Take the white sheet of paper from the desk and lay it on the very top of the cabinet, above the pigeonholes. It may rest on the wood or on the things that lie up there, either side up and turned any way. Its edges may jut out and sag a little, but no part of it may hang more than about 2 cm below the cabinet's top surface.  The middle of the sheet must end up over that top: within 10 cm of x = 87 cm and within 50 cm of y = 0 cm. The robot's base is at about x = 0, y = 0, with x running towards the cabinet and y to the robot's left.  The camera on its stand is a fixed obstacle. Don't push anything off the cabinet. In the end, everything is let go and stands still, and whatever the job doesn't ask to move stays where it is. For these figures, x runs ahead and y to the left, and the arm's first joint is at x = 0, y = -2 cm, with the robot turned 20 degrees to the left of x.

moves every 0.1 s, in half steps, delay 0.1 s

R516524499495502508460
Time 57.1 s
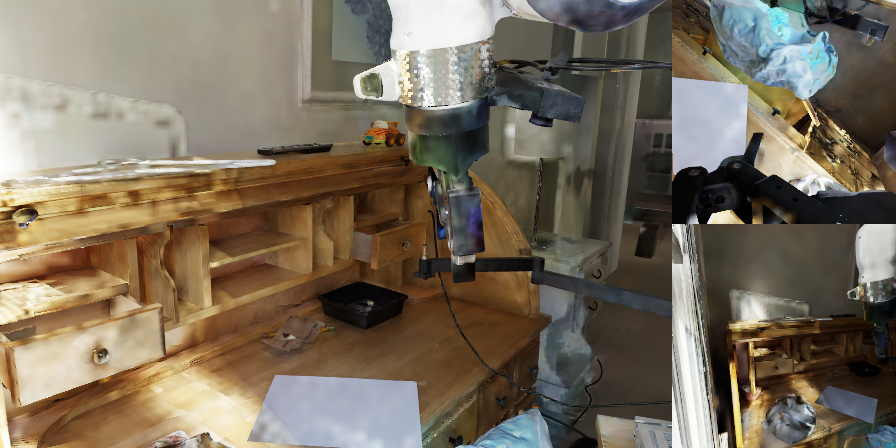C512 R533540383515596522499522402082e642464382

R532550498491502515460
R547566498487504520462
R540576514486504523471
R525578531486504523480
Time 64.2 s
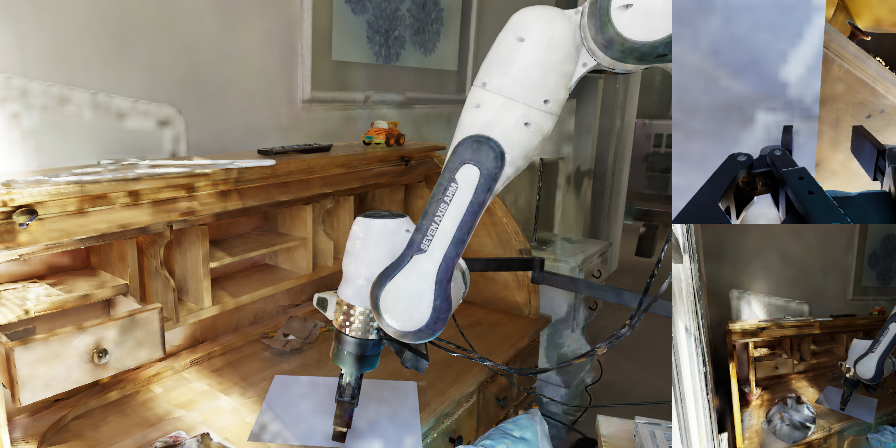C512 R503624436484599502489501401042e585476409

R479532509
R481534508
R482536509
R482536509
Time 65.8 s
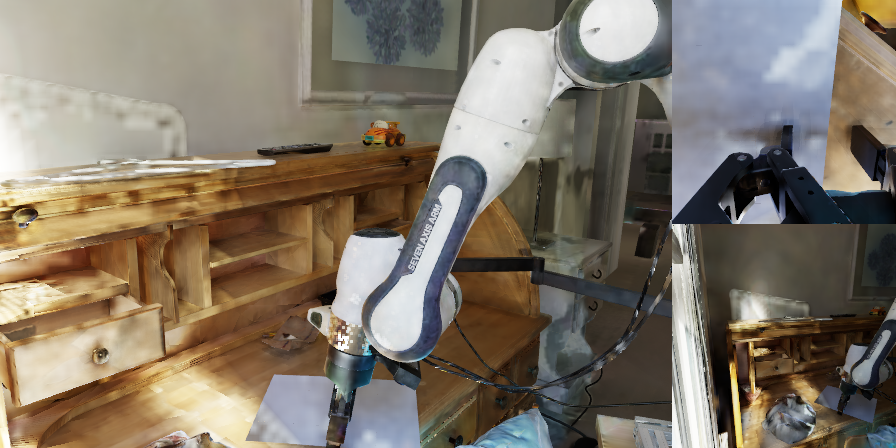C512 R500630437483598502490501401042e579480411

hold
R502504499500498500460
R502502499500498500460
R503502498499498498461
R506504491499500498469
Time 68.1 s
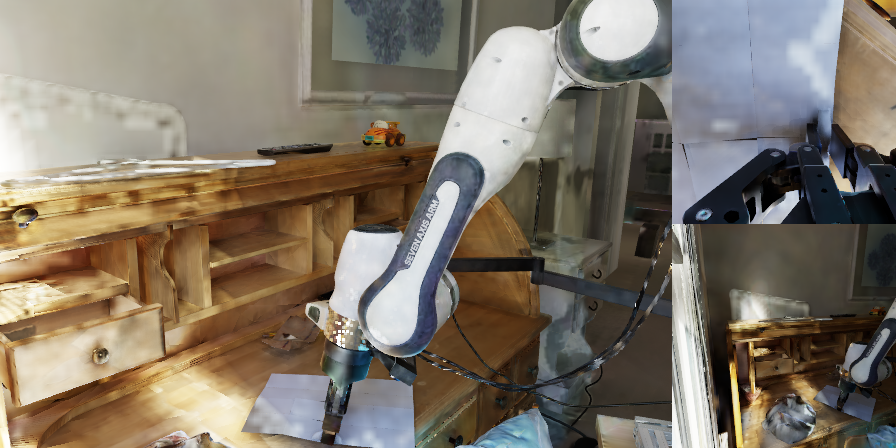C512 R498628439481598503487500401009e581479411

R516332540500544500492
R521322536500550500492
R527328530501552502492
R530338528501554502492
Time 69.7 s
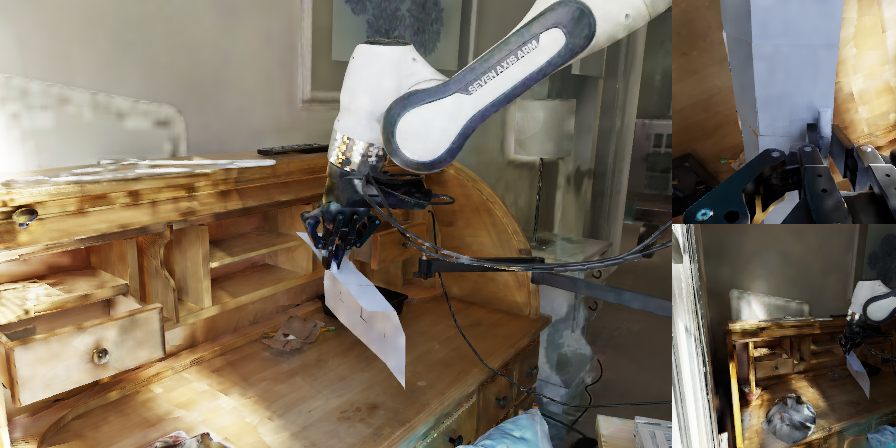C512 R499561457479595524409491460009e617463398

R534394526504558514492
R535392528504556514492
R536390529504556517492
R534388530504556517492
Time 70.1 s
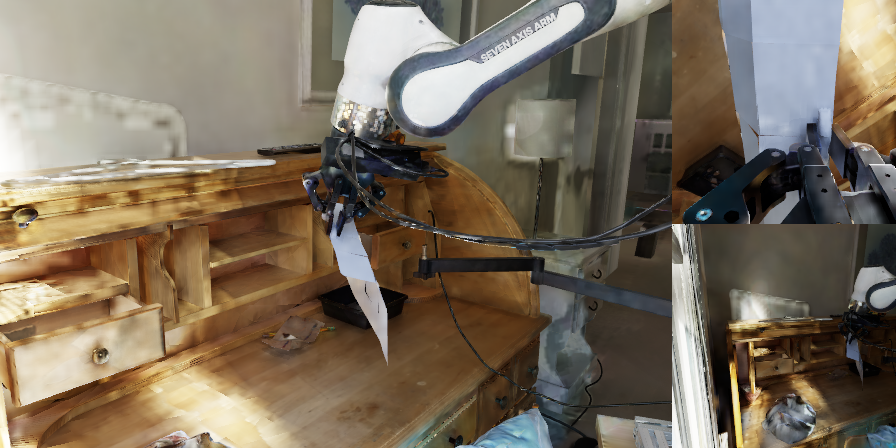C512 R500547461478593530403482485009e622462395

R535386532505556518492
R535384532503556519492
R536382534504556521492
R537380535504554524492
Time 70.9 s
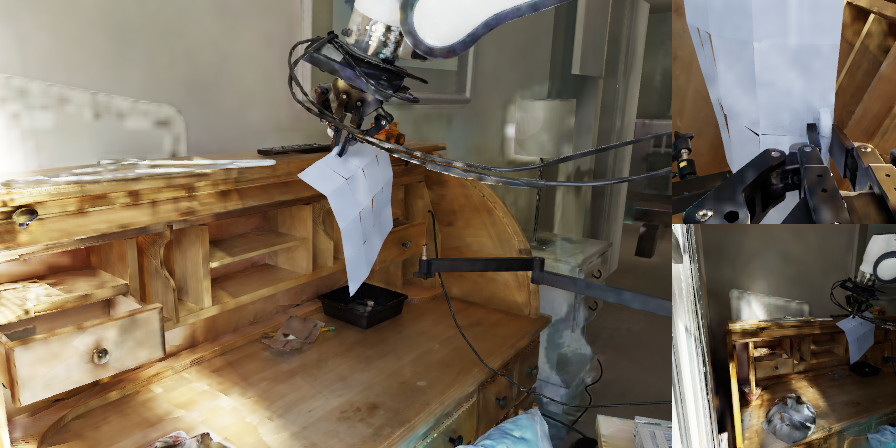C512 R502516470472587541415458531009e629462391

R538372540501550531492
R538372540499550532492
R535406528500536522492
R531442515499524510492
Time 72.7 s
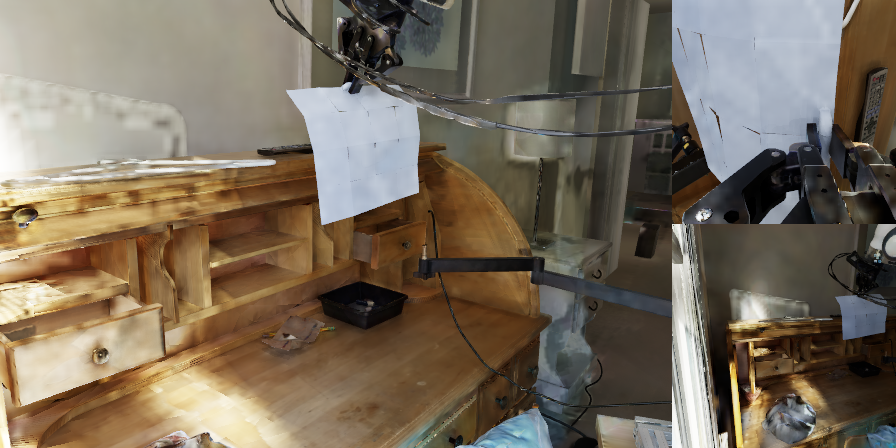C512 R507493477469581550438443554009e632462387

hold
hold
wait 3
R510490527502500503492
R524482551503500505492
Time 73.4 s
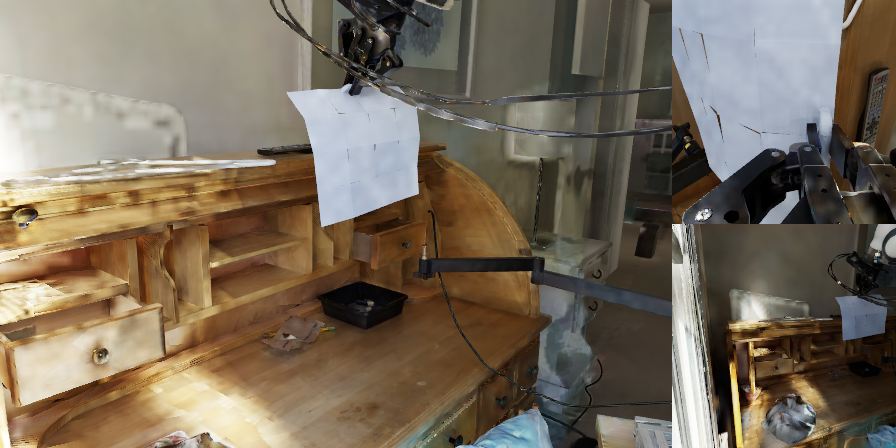C512 R507493478469581550438443554009e632462388

R536476574506498506492
R540472586507498507492
R538470588507496507492
R535470582505496508492
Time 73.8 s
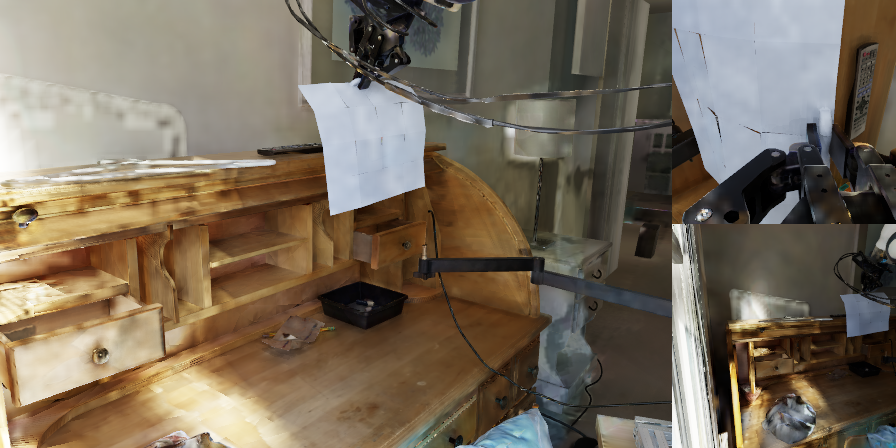C512 R512490489467578553441439553009e632462388

R526472584505494508492
R517472585505494508492
R510472589507494510492
R492474594507496510492
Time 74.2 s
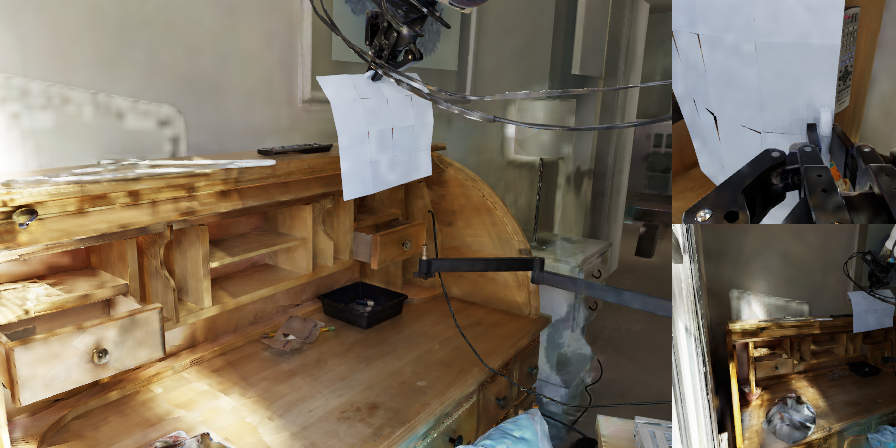C512 R518486501464574557443434550009e633462390

R478476598508496512492
R466476601508496512492
R447482599508496512492
R433486596508496512492
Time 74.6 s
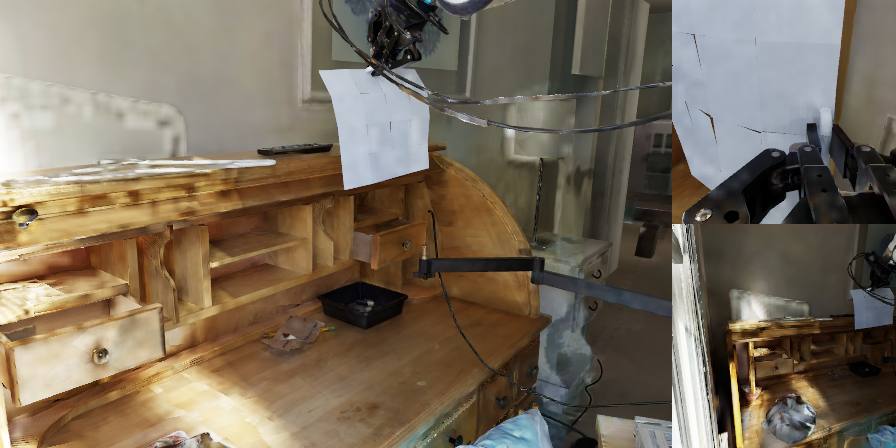C512 R518484514460569560447429546009e629462394

R423488591508496512492
R417496589508496509492
R415500589508496509492
R414502587508496509492
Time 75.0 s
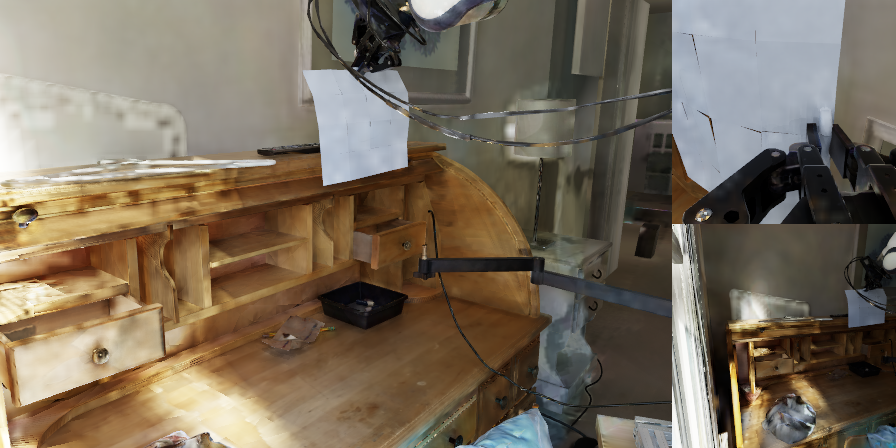C512 R510484526455564562451424543009e620463402

R412508586507498507492
R414512584507498507492
R413514583507498507492
R412520581506498506492
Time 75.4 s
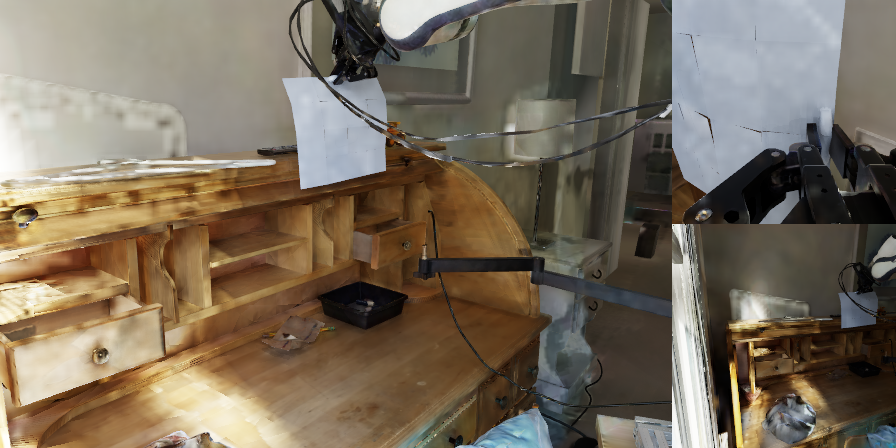C512 R500488536453561564454421541009e610466410

R414524580506498506492
R413526578506498506492
R413530576505498504492
R414532573505496504492
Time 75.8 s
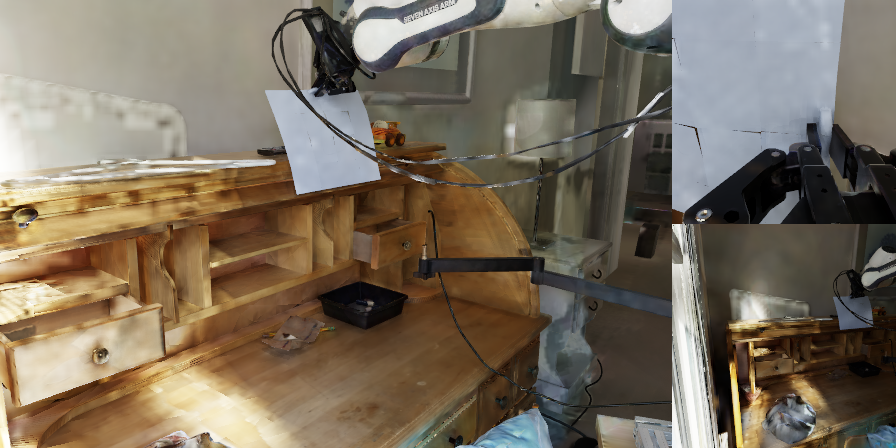C512 R490494545452559565456420540009e599471418

R414534570505496504492
R414538570505496504492
R418538565504496502492
R422534560504496502492
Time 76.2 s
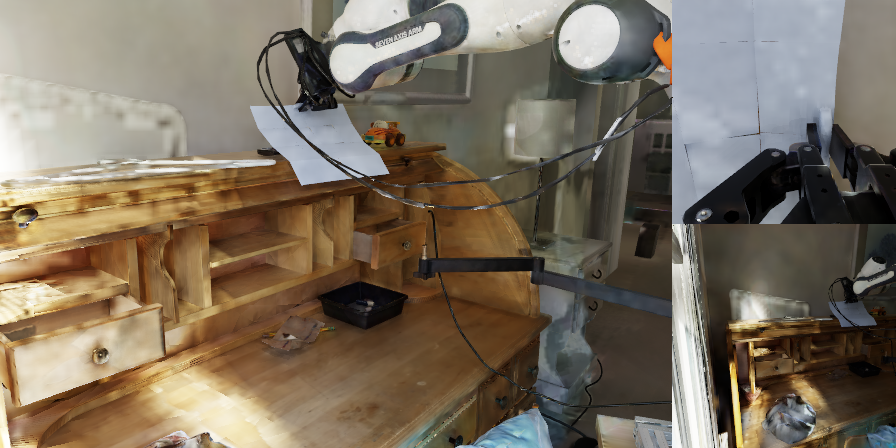C512 R481502554452558566456419539009e590479426

R435520547504496502492
R443514537
R450510530
R454508525
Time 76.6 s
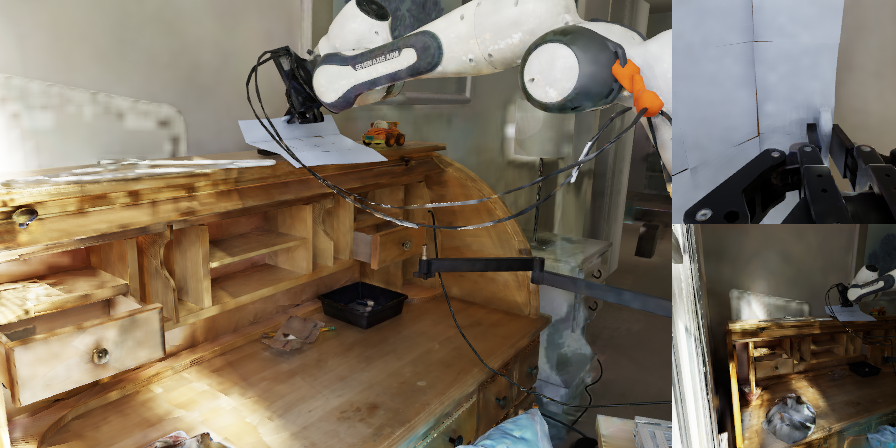C512 R474508560452557566457419538009e584488432

R458508520
R463506517
R465504513
R469502511
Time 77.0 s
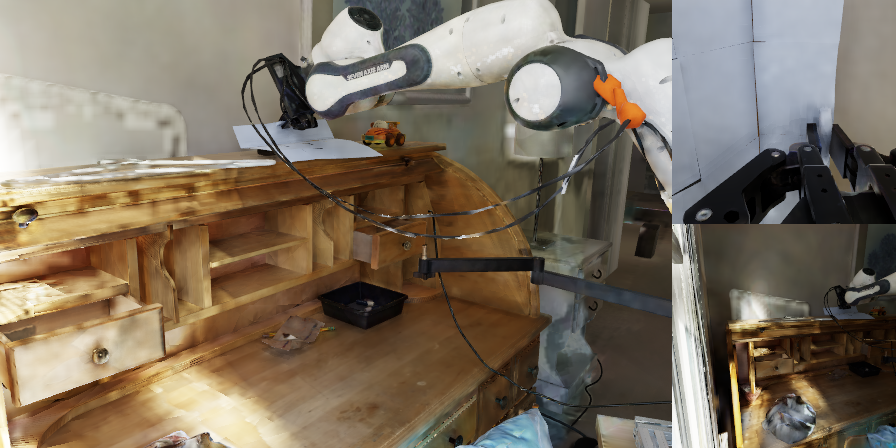C512 R471511563451556567457418538009e581492435

R470502510
R469504508
R473500506
R475498502
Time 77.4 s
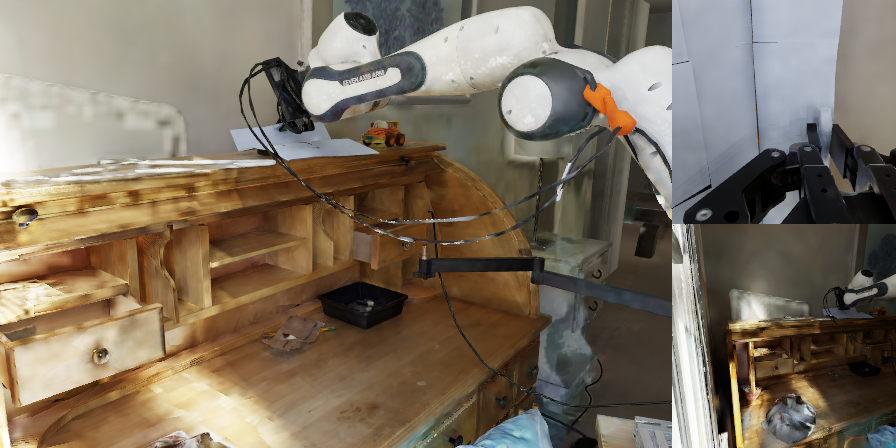C512 R469512565451556567457418538009e579496437

R478494500
R482492498
R481492496
R482492495
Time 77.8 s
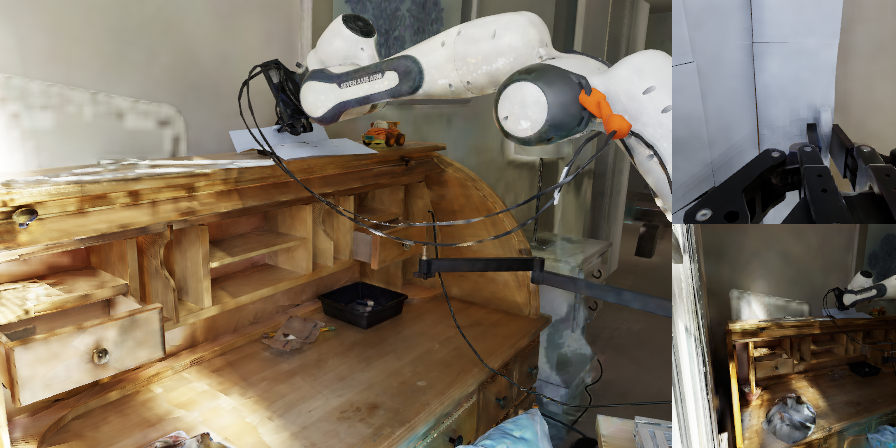C512 R468513566451556567457418538009e578497438

R483492496
R487490499
R493492500
R497494499
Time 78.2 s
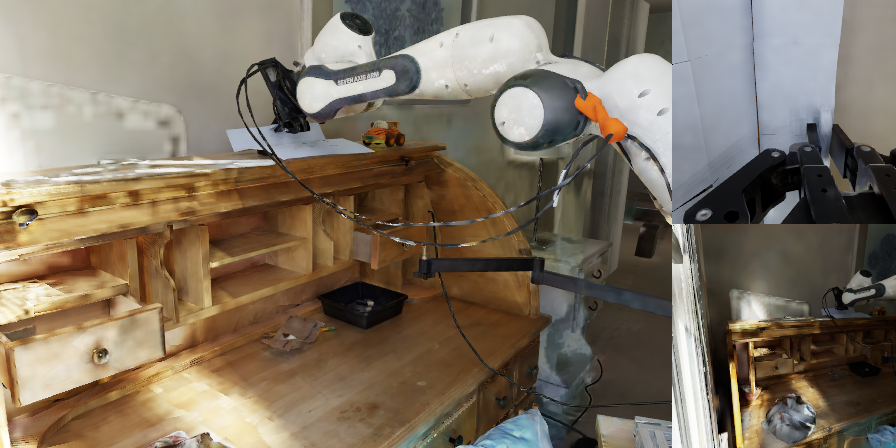C512 R466512565450557566456418538009e577499438

hold
hold
hold
R504500499500500500533
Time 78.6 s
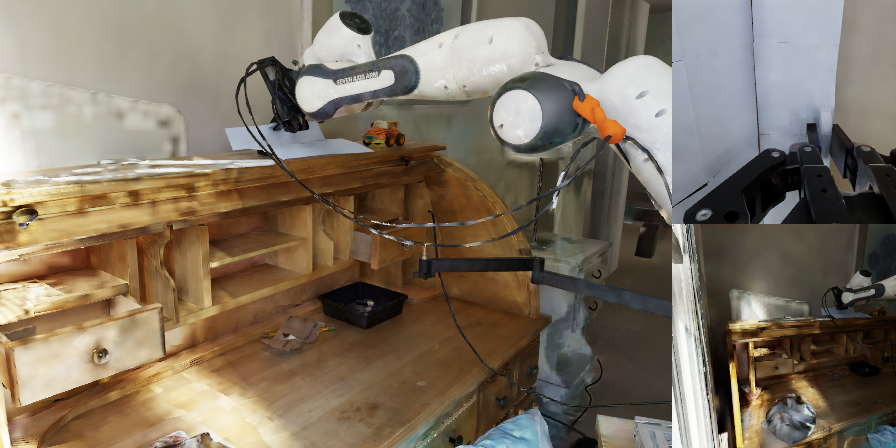C512 R466512565450556566456418537009e577499439

R504498499500500500533
R515484490499500498532
R525470479498500497523
R543446463495500496515
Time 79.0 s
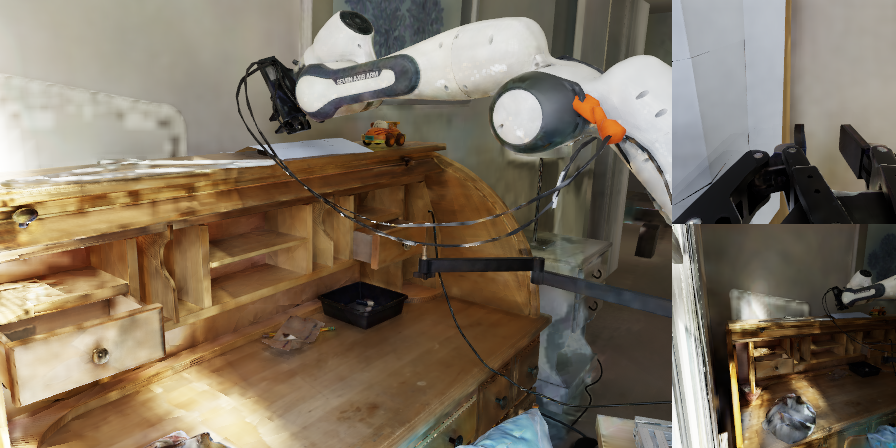C512 R466511565450556566456418537030e578499438

R559430447493502493507
R573418433491502489500
R583412422487500487500
R590410418486500483500
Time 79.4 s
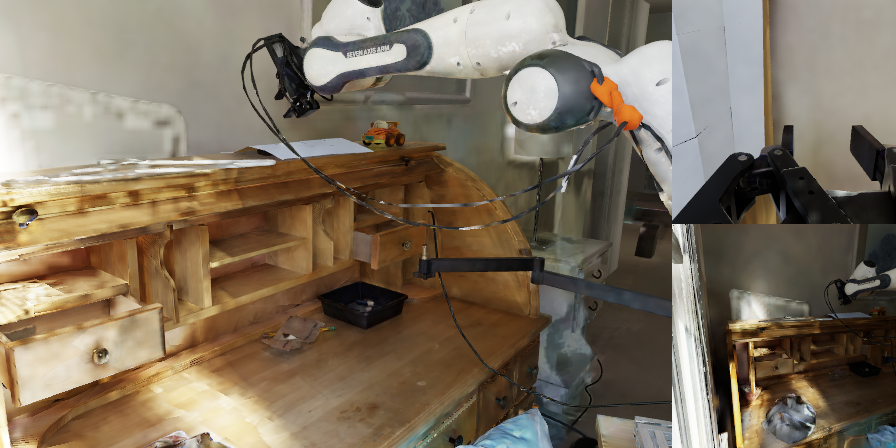C512 R471499561451558565455419538042e581492435

R592412418486502483500
R591414419485502481500
R589416423485502481500
R568448446490502485500
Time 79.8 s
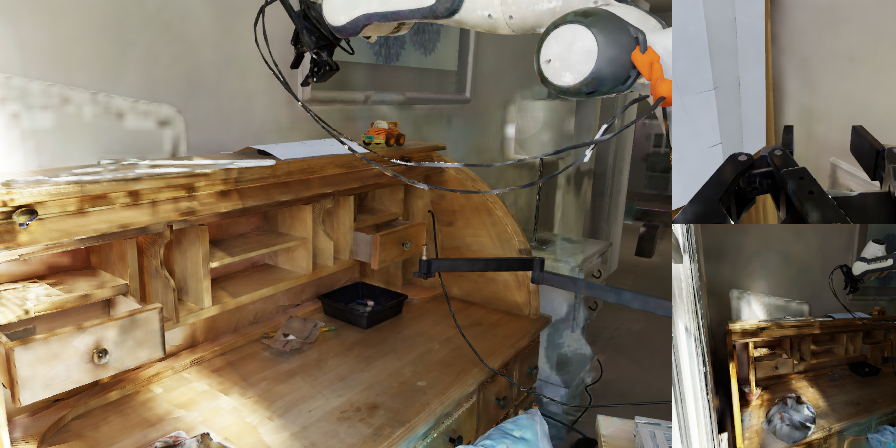C512 R482483550454565560450425543042e588482428

R544474472495502489500
R523500492499504491500
R513514501500504493500
R509512503501504494500
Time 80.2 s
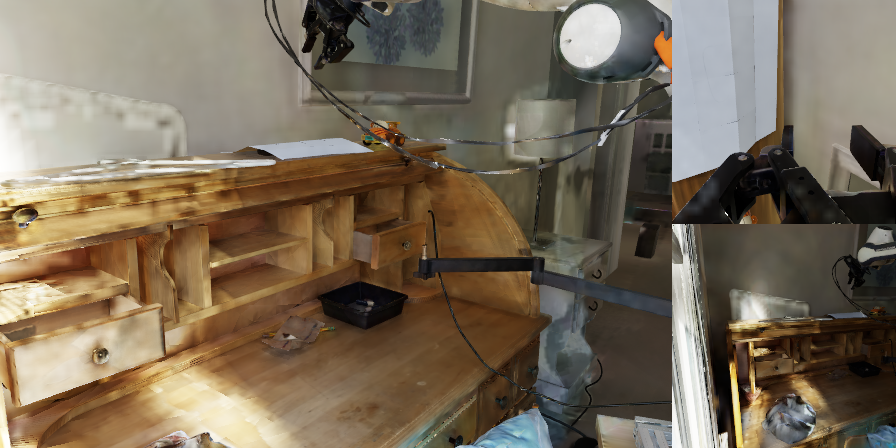C512 R488477545456569557447429546042e592478425

R509508503502504496500
R509506503
R507506500
R504504499
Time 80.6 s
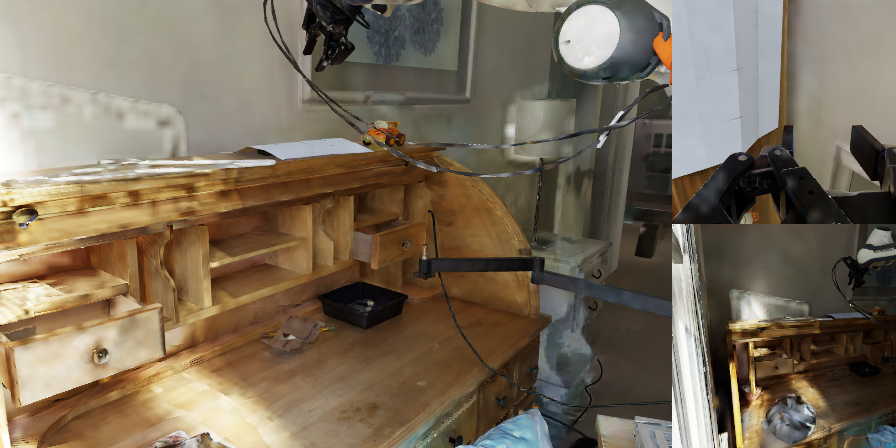C512 R489478546458570558445429545042e591478425

R503500498
R503498498
R503496498
R502496496
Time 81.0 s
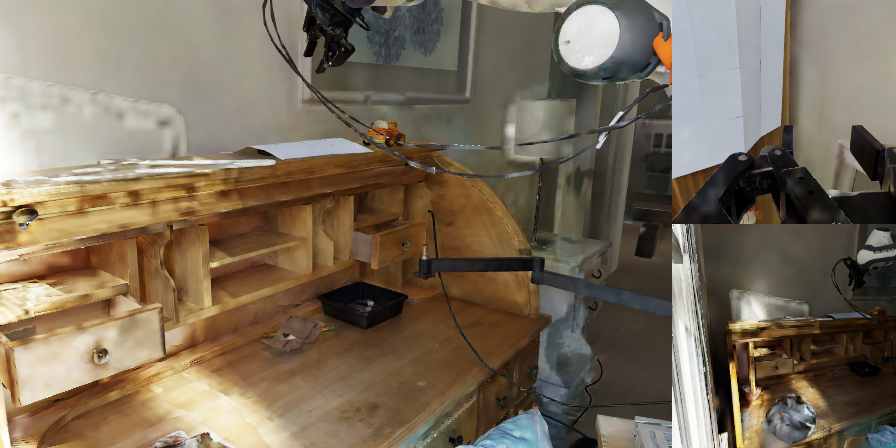C512 R489479546459570558446430546042e591478425

R501496497
hold
hold
hold
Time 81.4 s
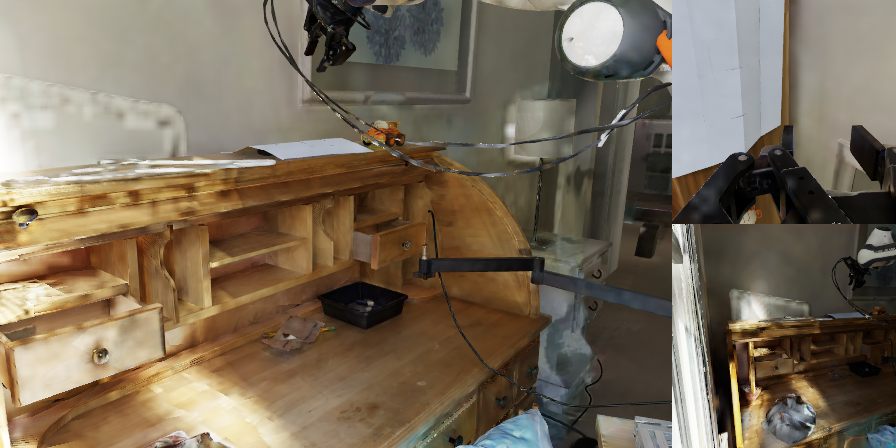C512 R489478545459570559446429546042e592478424

hold
hold
hold
hold
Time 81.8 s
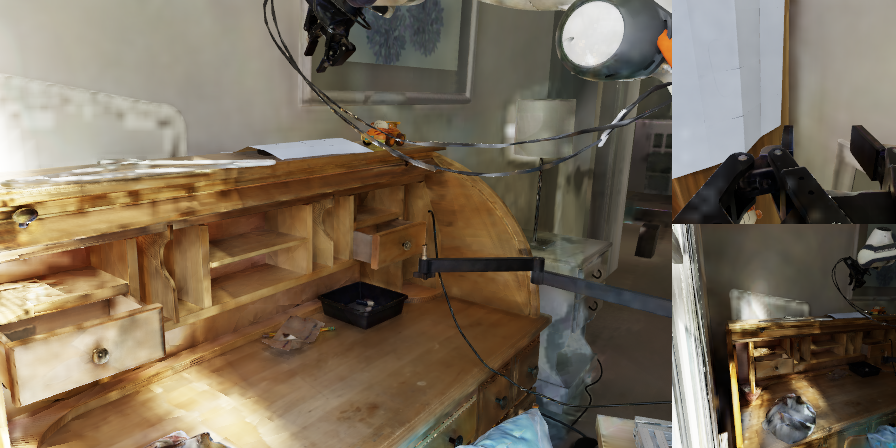C512 R489478545459570559446429546042e592477424

hold
hold
hold
hold
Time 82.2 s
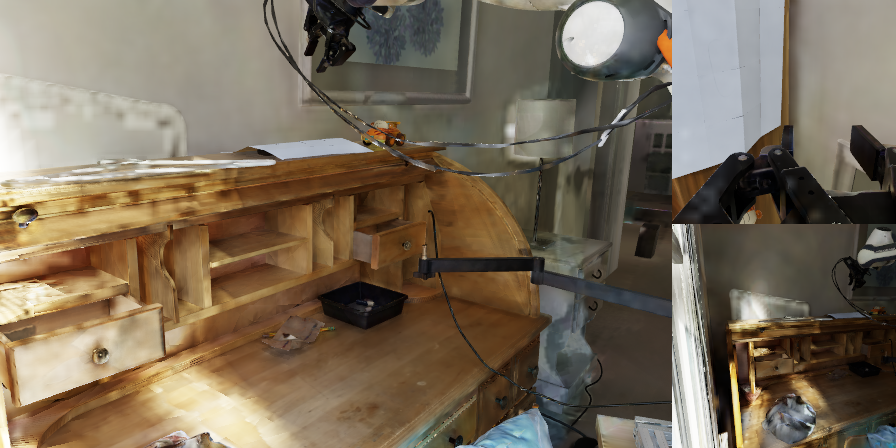C512 R489478545459570559446429546042e592477424

hold
hold
hold
hold
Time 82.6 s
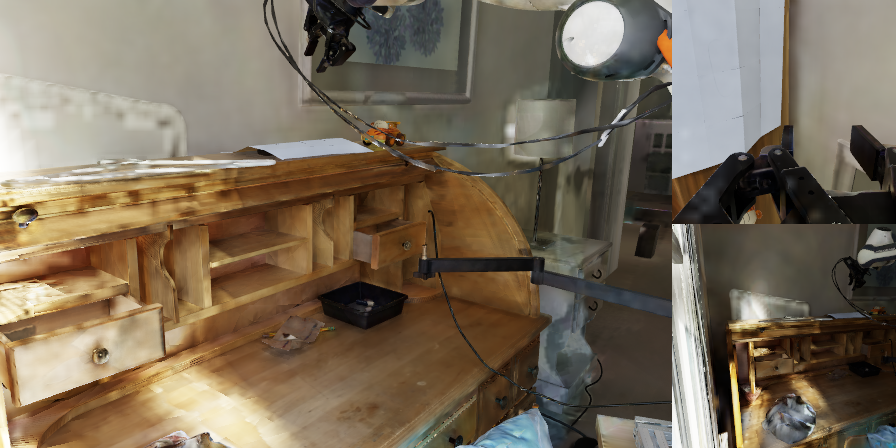C512 R489478545459570559446429546042e592477424

done
